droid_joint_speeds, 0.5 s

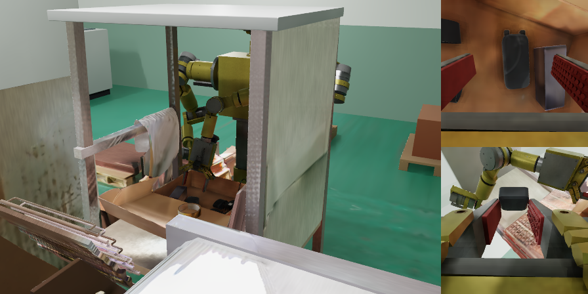R joints -129 86 -121 102 149 -55 68, 265 -70 199, 59 64 49, 70 -11 -71, 32. L joints -28 113 -152 61 57 60 -85, 543 -13 100, 23 -15 -96, 15 -97 19, 82. Camera 1910 835 863, -83 -44 -34, -47 88 0

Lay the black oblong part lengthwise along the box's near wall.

[0.00, 0.00, 0.00, 0.00, 0.00, 0.00, 0.00, 1.00, 0.16, 0.06, -0.01, -0.13, 0.16, 0.05, -0.11, 0.23]
